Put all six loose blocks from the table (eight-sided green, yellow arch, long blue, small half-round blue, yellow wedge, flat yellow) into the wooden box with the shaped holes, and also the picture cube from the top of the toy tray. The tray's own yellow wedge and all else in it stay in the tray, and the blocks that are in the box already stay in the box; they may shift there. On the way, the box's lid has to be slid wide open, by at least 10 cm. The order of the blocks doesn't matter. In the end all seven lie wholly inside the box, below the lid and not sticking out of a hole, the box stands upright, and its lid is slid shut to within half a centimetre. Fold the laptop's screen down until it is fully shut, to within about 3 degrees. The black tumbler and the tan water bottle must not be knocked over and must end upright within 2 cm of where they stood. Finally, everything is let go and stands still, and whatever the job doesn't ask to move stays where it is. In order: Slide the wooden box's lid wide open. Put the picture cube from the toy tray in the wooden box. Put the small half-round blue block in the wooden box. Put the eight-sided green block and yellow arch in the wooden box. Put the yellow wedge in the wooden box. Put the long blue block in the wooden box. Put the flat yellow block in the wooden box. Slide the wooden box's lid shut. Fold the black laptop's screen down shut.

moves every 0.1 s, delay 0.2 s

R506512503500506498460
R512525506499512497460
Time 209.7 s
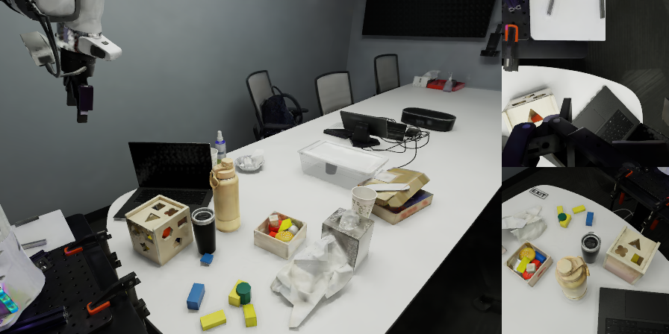C527 R385555434466594506439473574089e356462326

R518537509498518495460
R520545511498522495460
R518540510498520496460
R519539510498521496460
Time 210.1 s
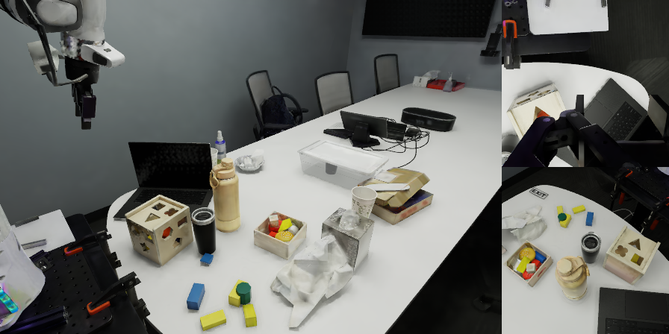C527 R388561436470595509446475580061e357461328

R520539510497522496460
R518535510498520496463
R519538510497520496473
R520540511497521496482
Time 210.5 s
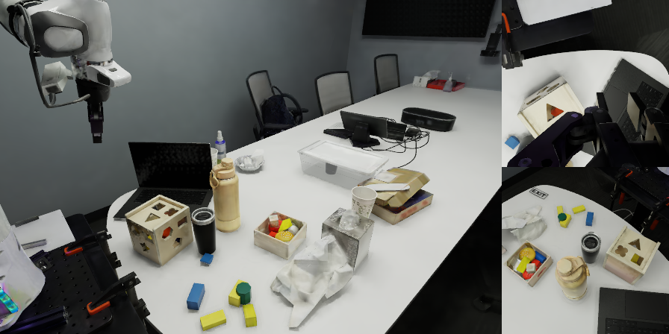C527 R394573438476596512461479590023e358459335

R519536510497519496491
R519539510497520497500
R520541511496521497500
R518537510496520497500
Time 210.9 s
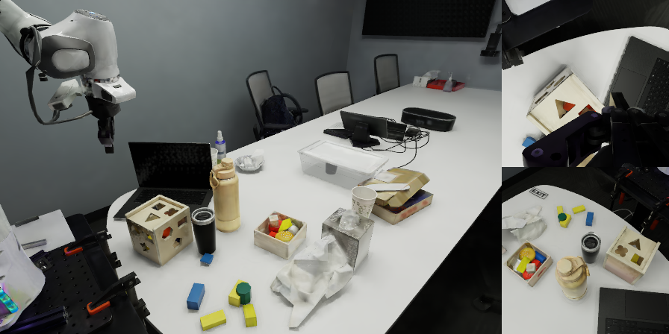C527 R399584441483598513477483596000e362457344

R519540510496520497500
R521541511495520497500
R519537511496518497500
R520539513496519498500
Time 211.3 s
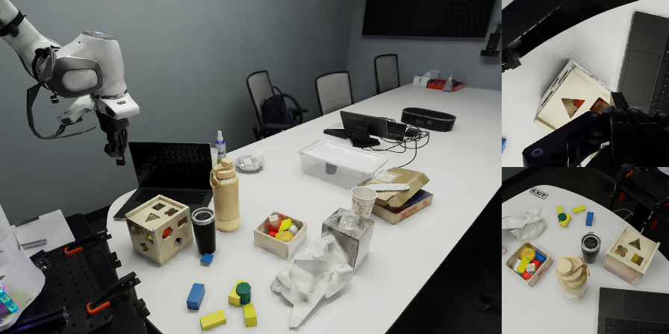C527 R404595443489599513495487599000e369456355

R520541516496520498500
R518538516496519499500
R518541517496520500500
R518543518497521500500
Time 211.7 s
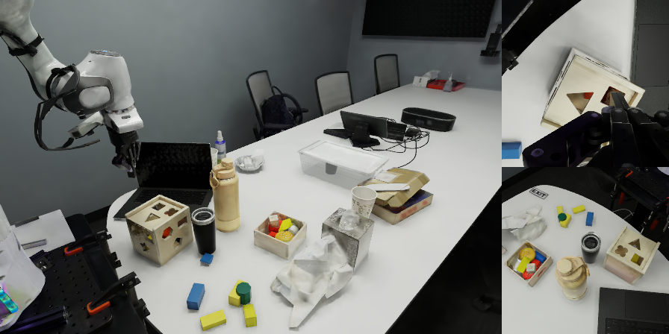C527 R410605444495599509513491599000e380457366

R519539516497519500500
R519540515497519500500
R516537515497518500500
R514533515497516500500
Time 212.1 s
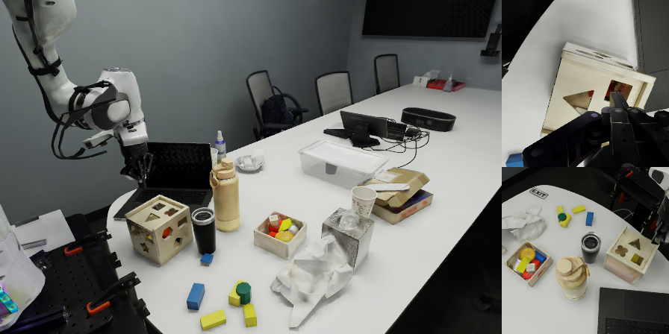C527 R414616447498600506531495595000e394462376

R512528513497513499500
R510520511498510499500
R510516510499508499500
R509513508499507499500
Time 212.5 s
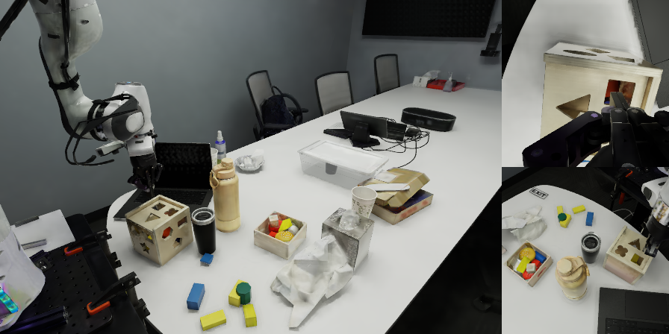C527 R418625449498600502544499590000e401467385

R509512507499506499500
R509511506499506499500
R508511506499506499500
R508511506499506498500
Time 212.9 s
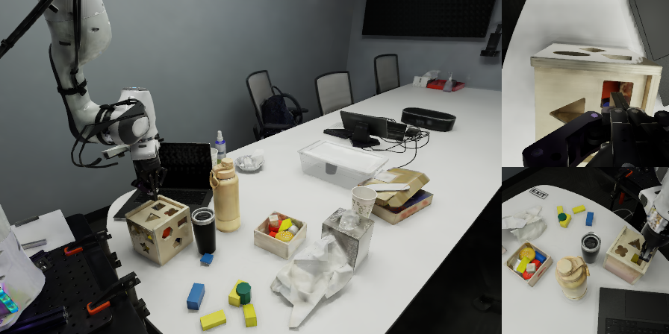C527 R419629450498600501550500587000e403470389

R508511506499505498500
R506508506500504498500
R505505505
R504503504
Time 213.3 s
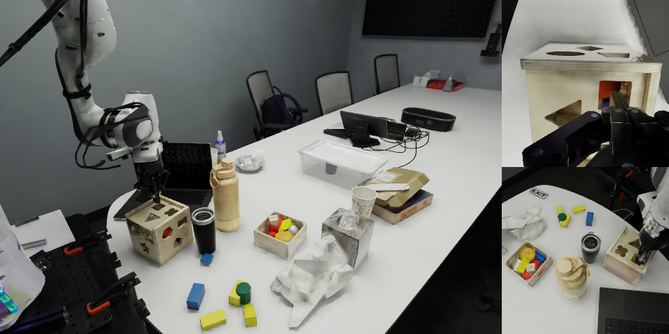C527 R421632451499600499554501584000e404472391

R504501503
R504500503
R503500503
R502500502
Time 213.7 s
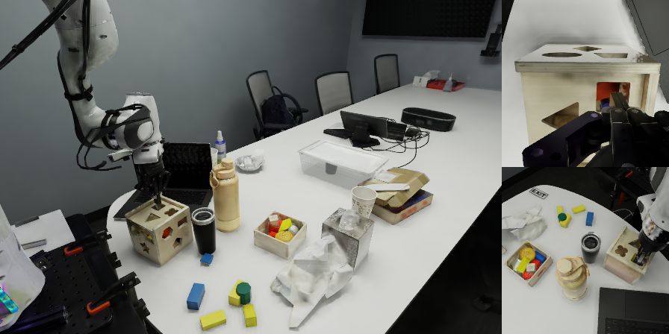C527 R421633451499600500555501584000e404473393

hold
hold
hold
hold
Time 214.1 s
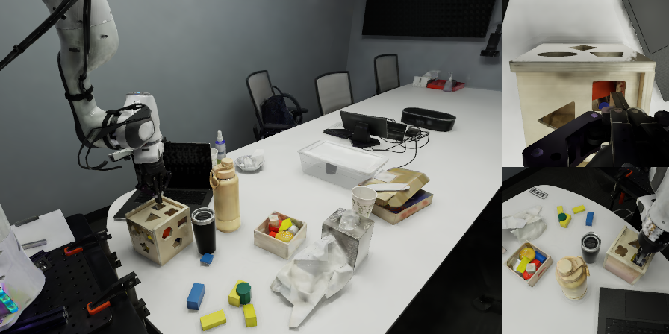C527 R422633452500600500556500583000e404473393

R500507499
R500514499
R499521499
R499525499
R499519500
R500512501
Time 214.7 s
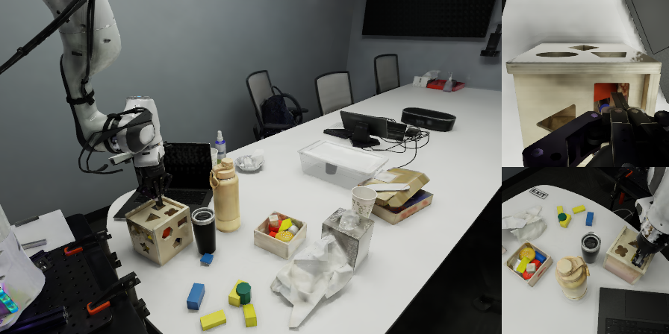C527 R422636451500600500556500583000e405475395

R494504492
R488498482
R481495471
R475493463
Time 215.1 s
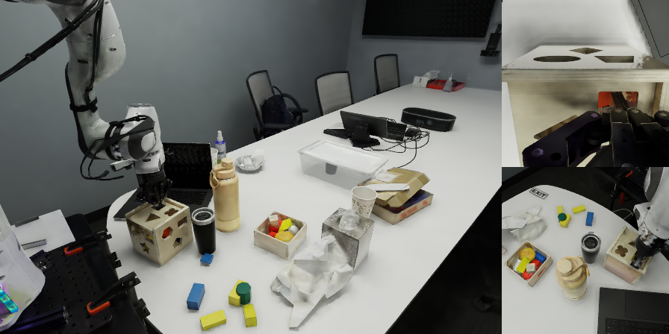C527 R421641451500600500556500583000e405478398

R473489459
R472486457
R484472472
R495460488
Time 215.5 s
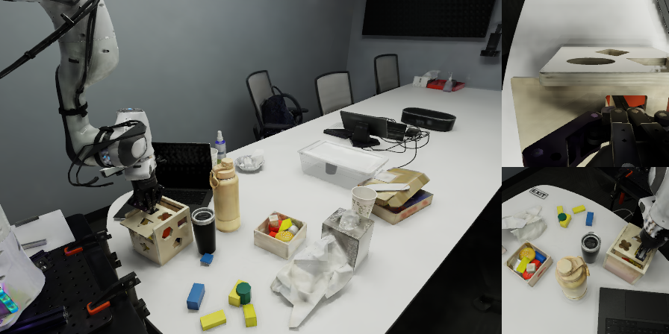C527 R416642443500600500555500583000e403476398

R512462507
R523470517
R524481515
R528492520
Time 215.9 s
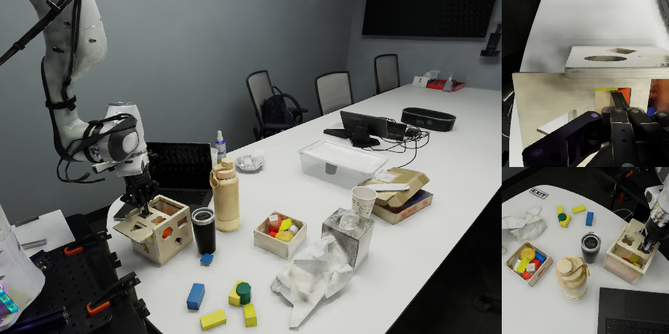C527 R415635442501600501556498583000e400472393

R529498523498498502500
R521501518498498503500
R512511510498498503500
R503520501497498503500
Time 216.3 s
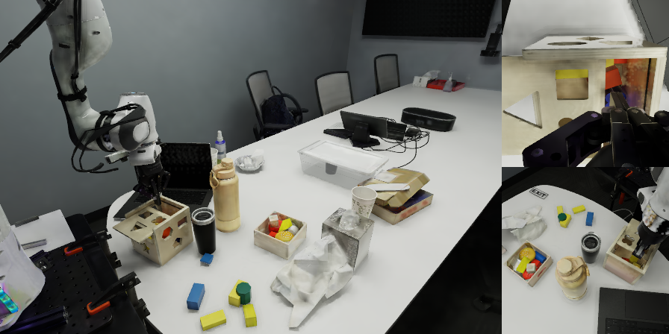C527 R424631449503600502557497582000e402471391

R498527495497498503500
R498530494498498503500
R495521489
R492512483
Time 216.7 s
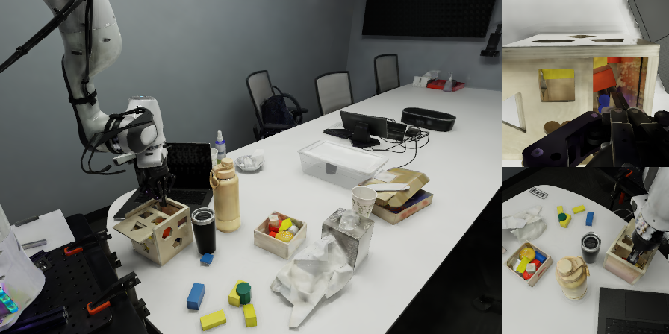C527 R425636450501600500557499582000e405475395

R488503476
R485497472
R487494476
R488491476
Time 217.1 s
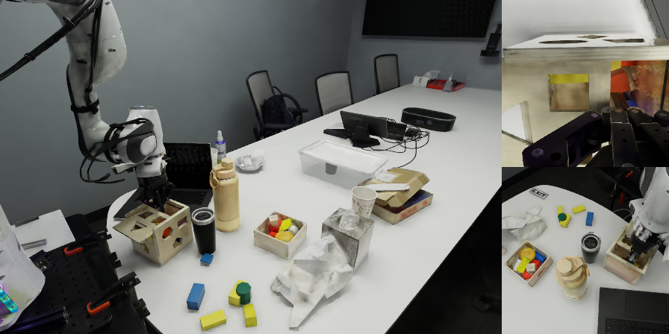C527 R424641446500600500557501582000e406478398

R489489477
R490489477
R490489478
R491489480
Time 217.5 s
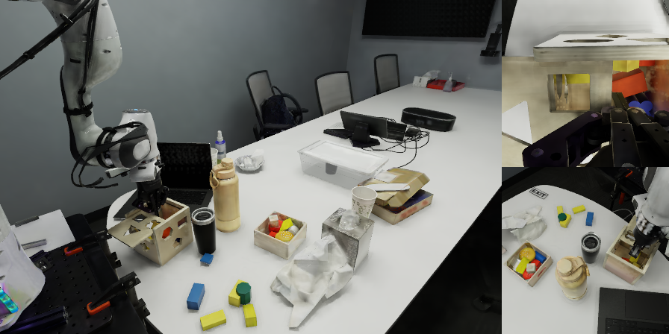C527 R421642441499600500557501582000e405477397

R492490482
R493490483
R493490483
R493491484
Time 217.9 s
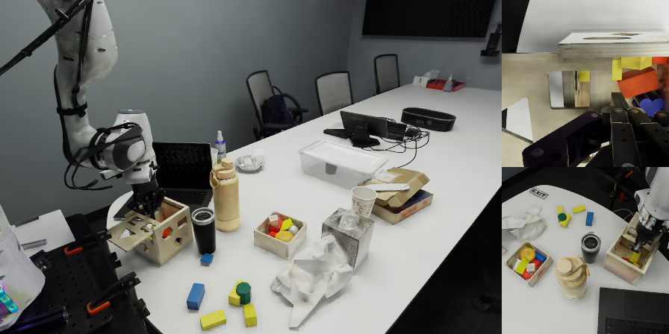C527 R419641438499600500557501582000e404475396

R495491486
R496492489
R497492491
R498492492
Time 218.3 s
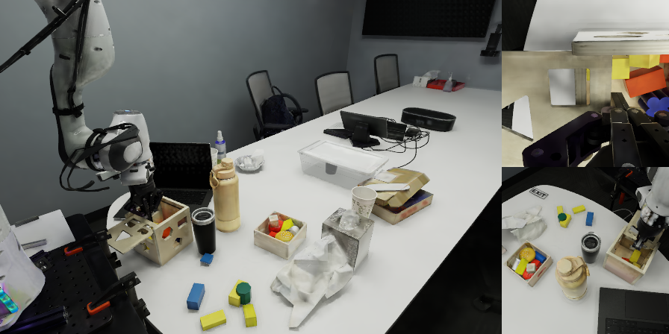C527 R418641436499600500557501582000e403475396

R498492492
R498492492
R498493493
R498494494
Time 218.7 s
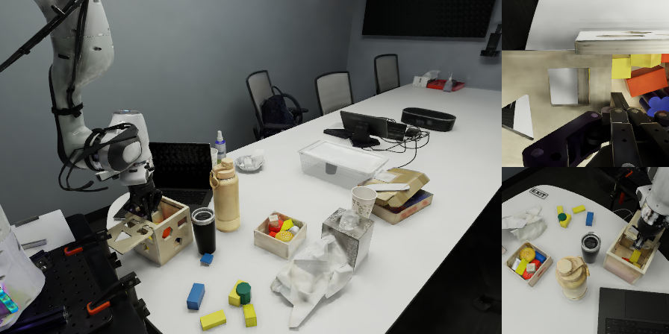C527 R418640435499600500557500582000e403474395

R498497495
R498500495
R498502495
R498503496
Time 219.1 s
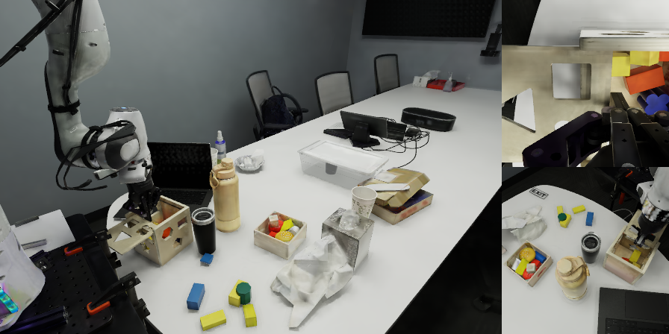C527 R418638435500600501555499583000e402472393

R498504496
R498504496
R501491501
R504478505
R521465508499501500540
R538454514500501500540
R552459514502499499540
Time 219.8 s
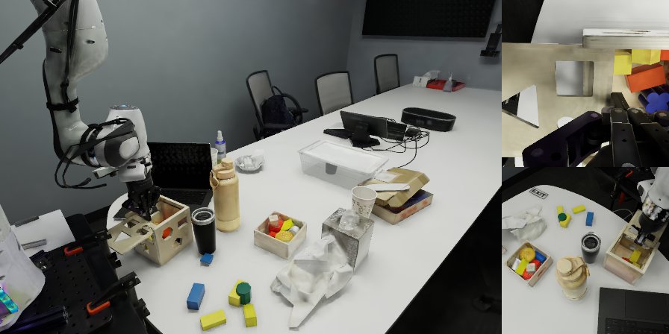C527 R418636434500600499555501584002e401471391

R558469513504497499540
R558480511505495499540
R541490511504496500535
R540495511506493500526
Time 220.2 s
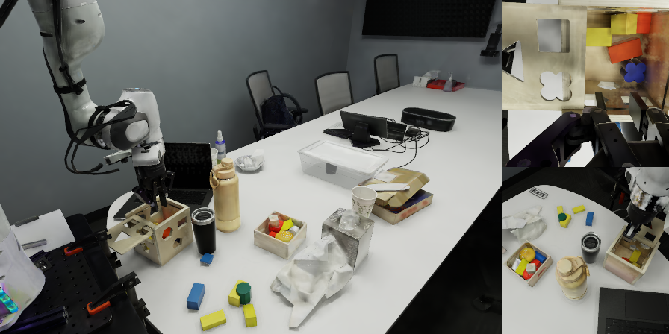C527 R430626434501600500553500585035e401466381

R542497512508491500517
R550498512509489499508
R544500513509492499500
R546503513510491499500
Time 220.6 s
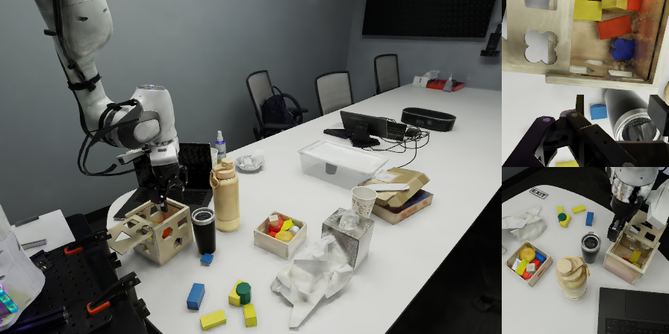C527 R441624433500600504546496589066e405465377

R547505514511490499500
R553506513512488499500
R546505514510492499500
R548507514511492500500
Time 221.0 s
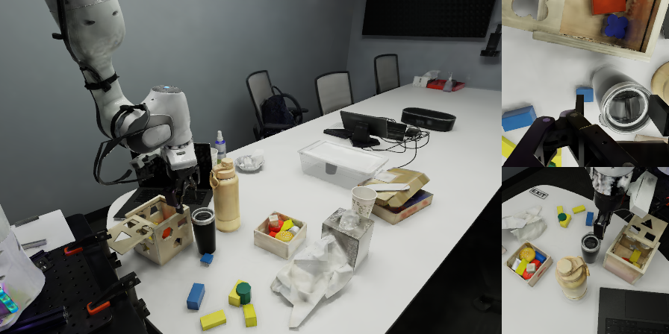C527 R452623431500599510536491593066e411467374

R550508516512490500500
R555509516513489500500
R548508516511492500500
R549511519509495500500
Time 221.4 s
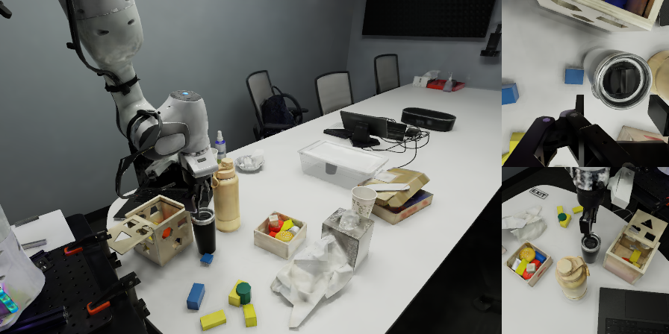C527 R463625429498599517525484596066e419470369

R549514524508497501500
R553516528507497501500
R545513526506499501500
R547515526505500501500
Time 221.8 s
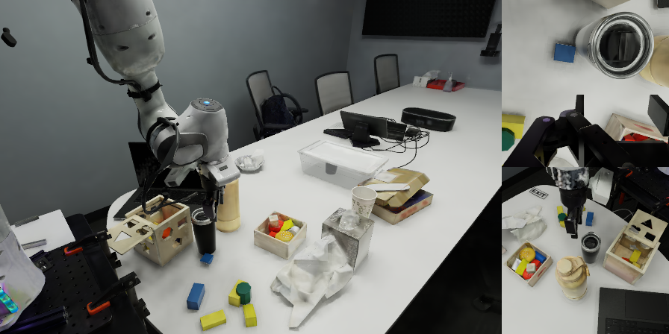C527 R474628429497597522518479596066e428476364

R550517527503501501500
R555520528
R548517524
R548519526
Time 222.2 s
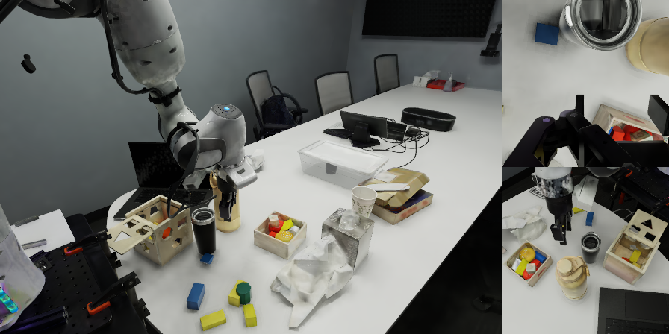C527 R483631434495597525517476596066e434482365

R550521526
R555522528
R547519524
R548520524
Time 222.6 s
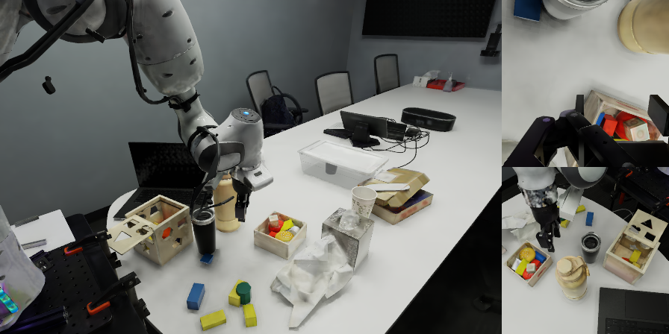C527 R493635438495597526517476595066e439489367

R546519522
R546518521
R543517520
R538516518
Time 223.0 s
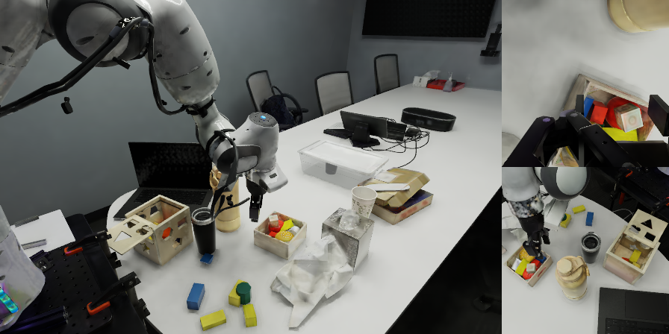C527 R503639443495596526517475595066e444496370

R533514515
R530513513
R527511512
R525510511
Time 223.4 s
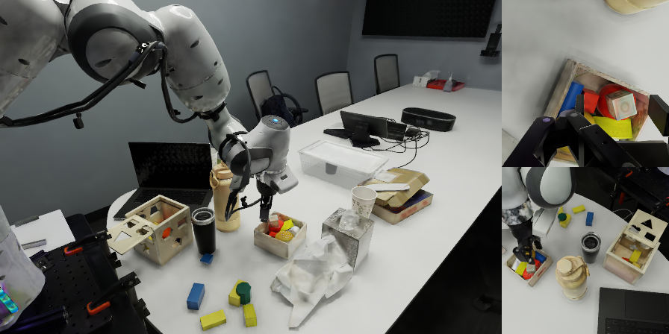C527 R509642446495596526517475595066e446502372

R524509510
R523509509
R523509509
R520508507
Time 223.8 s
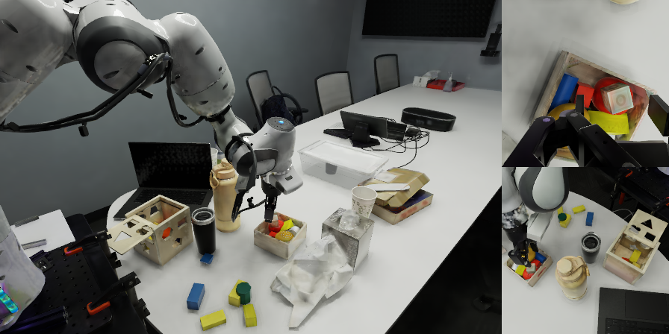C527 R513643448494596526517475595066e448506373

R518507506
R515506505
R514505505
R513505505
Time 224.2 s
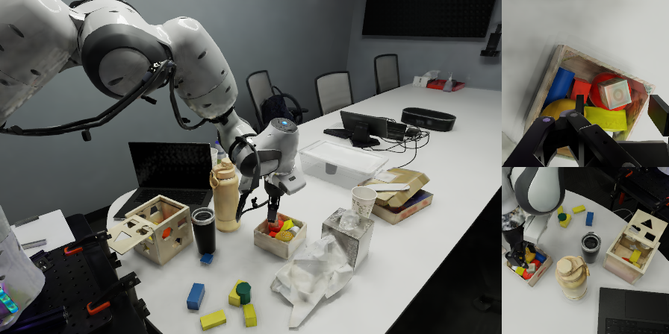C527 R515644449494596527517475595066e448508374

R513505504
R512504504
R510503503
R507501502
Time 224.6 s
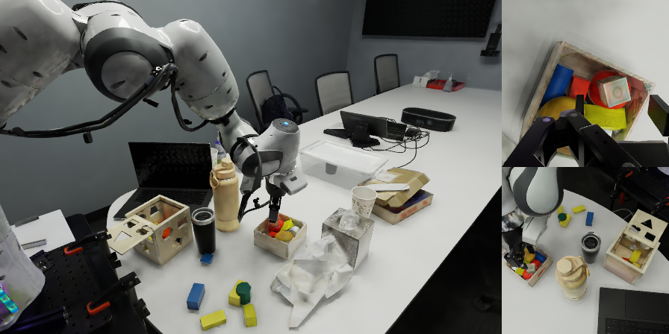C527 R516645449495596526517475595066e449509375

R503499501
hold
R499498500
R498498500
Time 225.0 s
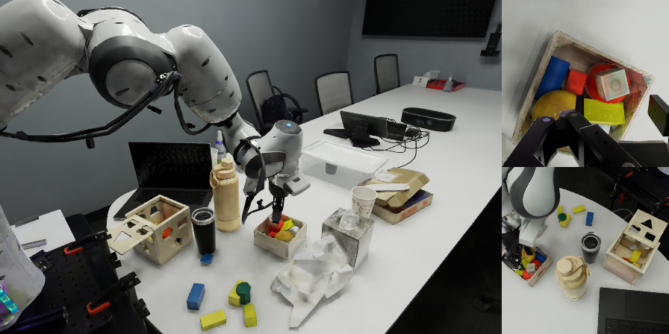C527 R519646450496596527517475595066e449511375

R498499499
R498499499
R498499499
R498499499
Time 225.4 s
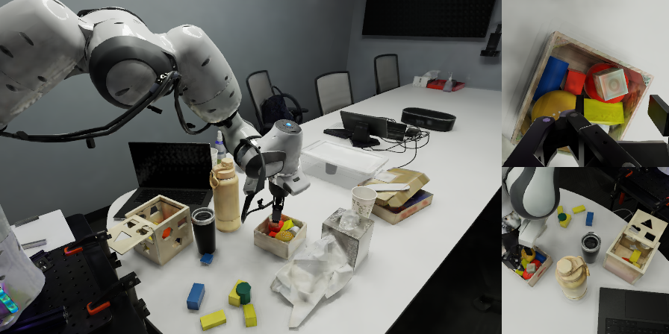C527 R519646450496596526518475595066e449511375

R498499499
R499499499
R498499499
R499499499
R499499499
R499499499
R499499499
R499499499
R498508502
R499518506
R499527508
R500534511
R504529511502501499494
R509521511502501498494
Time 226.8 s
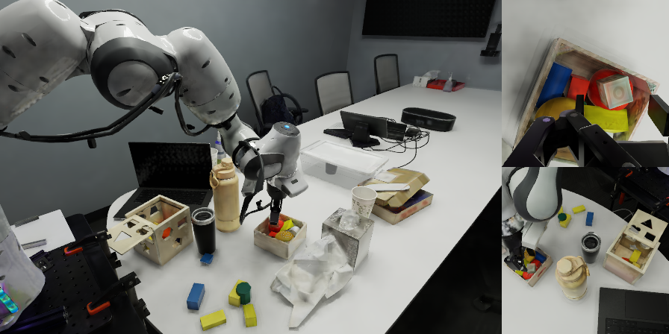C527 R516649450494597525518476596066e449512376

R512513509503501498489
R513508508502501497494
R512506508502501497488
R510507507502501498492
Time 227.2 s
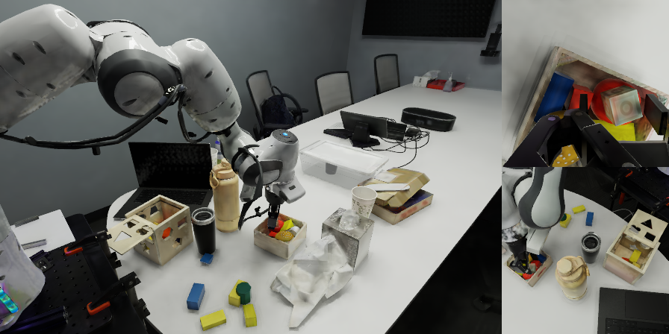C527 R515653451493597525518477596057e450516378

R508507506502501498460
R505507504502501499460
R503505503501500499460
R501502502501500500463
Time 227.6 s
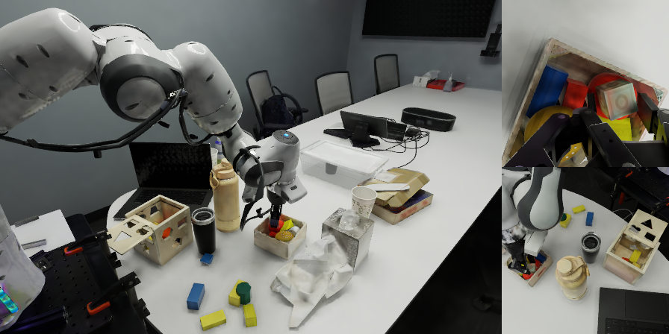C527 R517654452495597526518475595042e450518378

R500499502500499500471
R500498501500499500472
R498488497500499500472
R497480492
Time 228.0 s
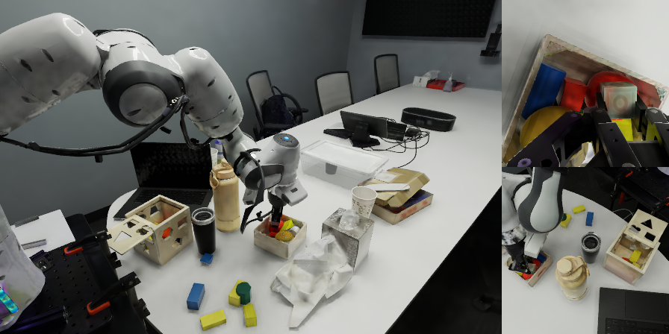C527 R518656453496596526518475595029e450520379

R493467486
R488456480
R470446472
R452441467
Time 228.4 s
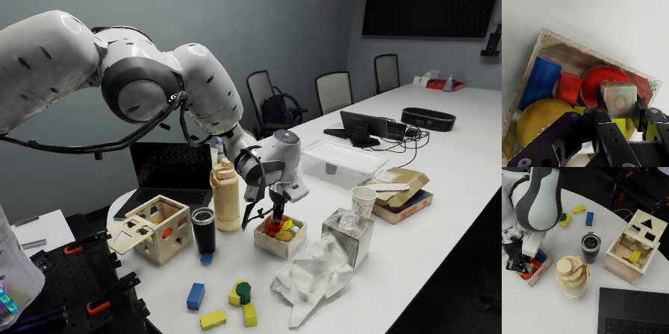C527 R520652453498596527518474595029e450517378

R453453472
R441455471
R433457471
R443467476
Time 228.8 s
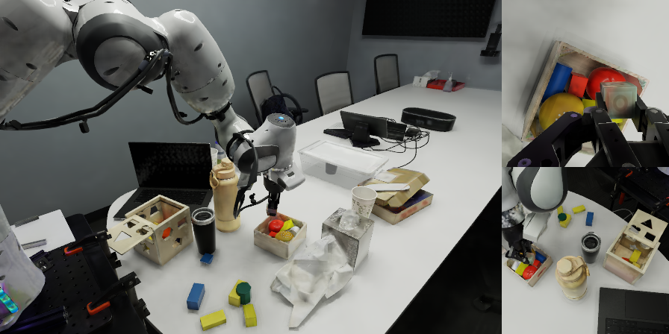C527 R514640448498596526518474595029e446503374

R443469477
R445471479
R443471480
R453476482
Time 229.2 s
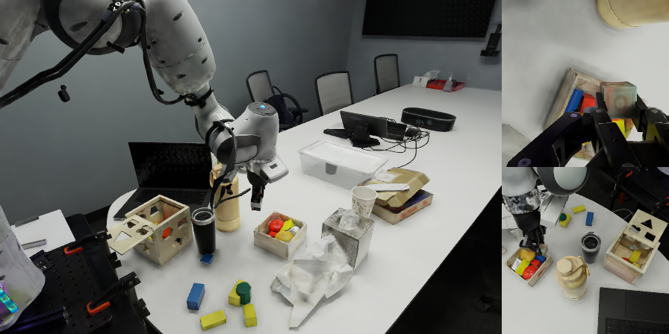C527 R502632444497596526518475595029e440491371

R452476483
R450476484
R445475484499499500490
R454479485
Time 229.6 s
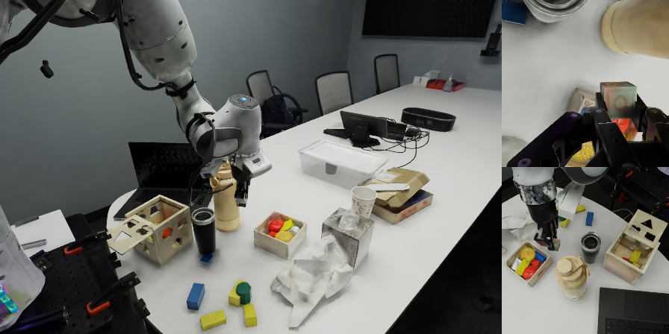C527 R490627442496596527518474595029e434483369

R453480485495497499490
R451480485493495498490
R446480487490493497490
R455483488491495497490
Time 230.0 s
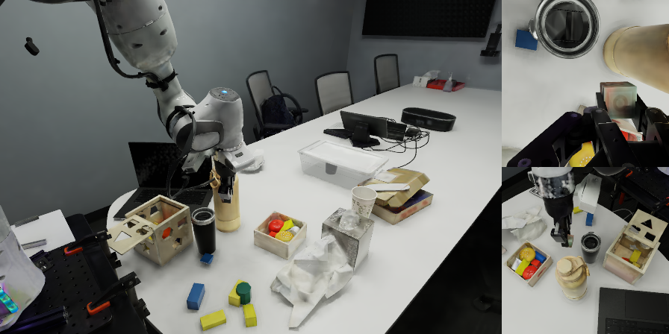C527 R479623441496597525515476596029e427477369

R454484487490494496490
R454485486490493496490
R449486485488492496490
R458488484490495497490
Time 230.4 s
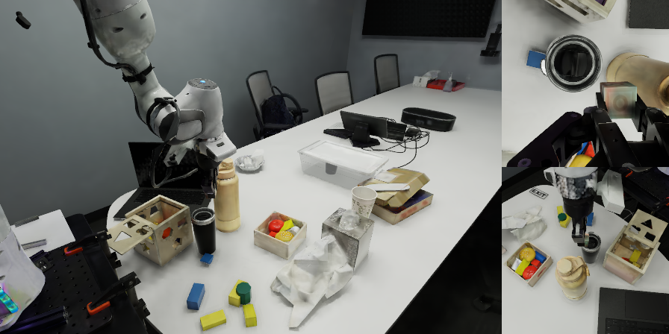C527 R467619443497598519507481598029e419471372

R457489485490495496490
R456490485489494496490
R450492486488492495490
R459492487490494496490
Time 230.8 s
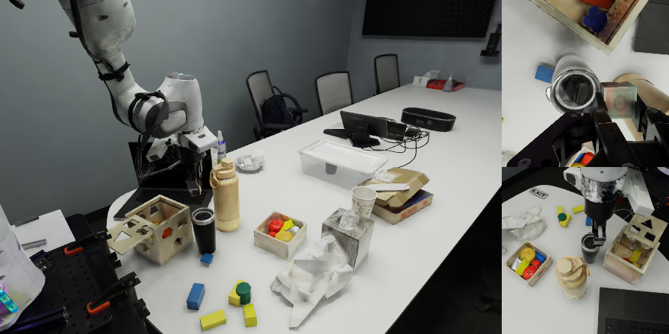C527 R455617443500599512498488599029e411467374

R459495488490494495490
R459498488490493495490
R455501489488492494490
R464501489490495495490
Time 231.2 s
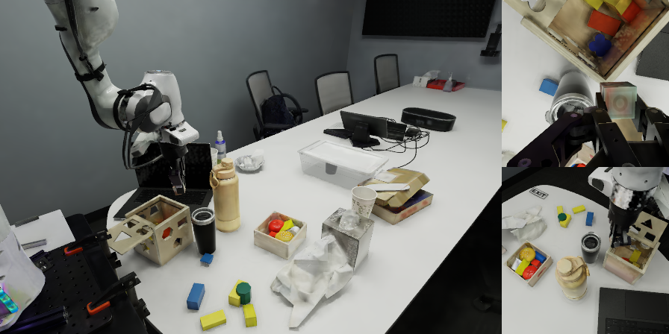C527 R443617445503600504490496599029e405465377

R468509489490494494490
R473518488490493493490
R475524488490492493490
R482535487492495496490
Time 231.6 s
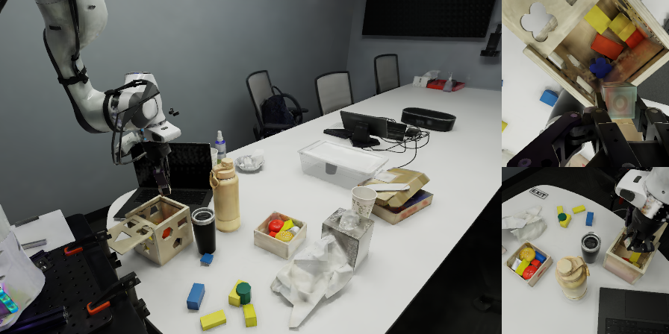C527 R432619446509600497481505598029e401465380

R491542486494497498490
R501547486496499499490
R505550489
R504539492
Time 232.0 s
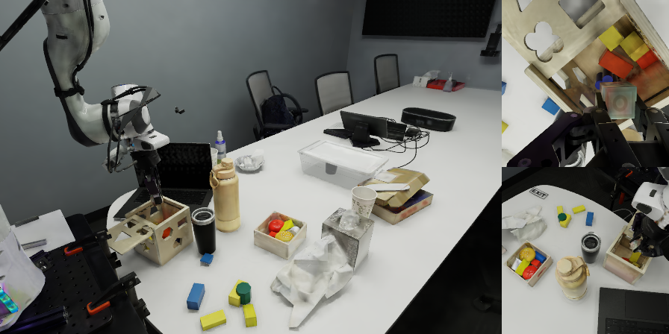C527 R426628443514599491475512596029e402469387

R502535494
R501530496
R501526497
R500523496
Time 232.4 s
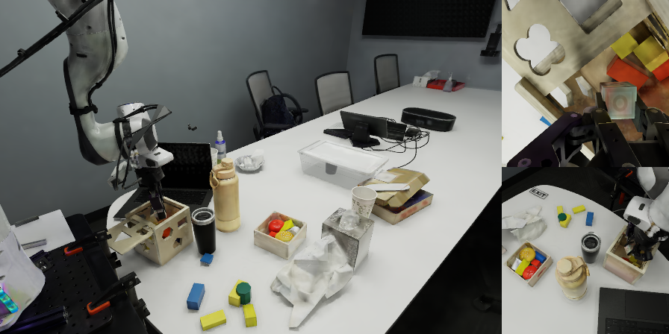C527 R427639441514598490475514596029e407476395

R500520496
R499517496
R499514496
R499512496
